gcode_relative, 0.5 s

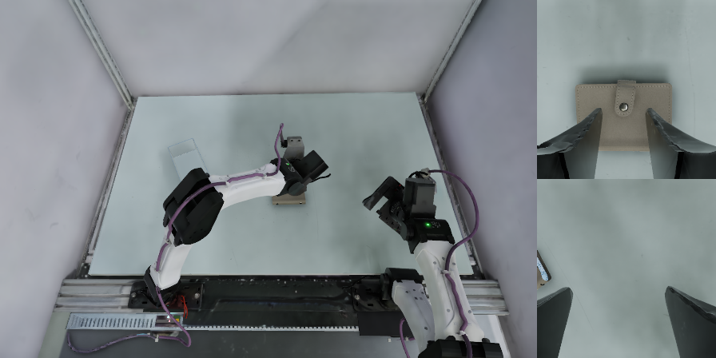R 218 -286 108, 68 2 -74, -45 -78 -44, 83. L 335 -38 62, 68 5 -73, 5 -100 -2, 38. Camera -173 0 944, 51 3 -86, 1 -100 -2

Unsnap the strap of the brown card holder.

T2 G91 G1 X2.6 Y-1.1 Z-15.8 A0.0 B0.0 C0.0 S37.5
